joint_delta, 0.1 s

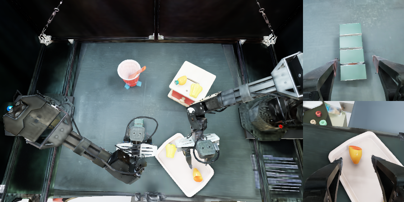R joints 4 14 31 -120 -69 47, -198 -159 81, -80 -14 -58, -18 98 1, 48. L joints -31 36 1 39 81 -135, -83 69 25, 72 -2 -70, -4 -100 -1, 59. Camera -206 7 778, 35 2 -94, 1 -100 -1

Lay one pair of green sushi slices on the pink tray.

R500500500500500500501 L502498508499497501460
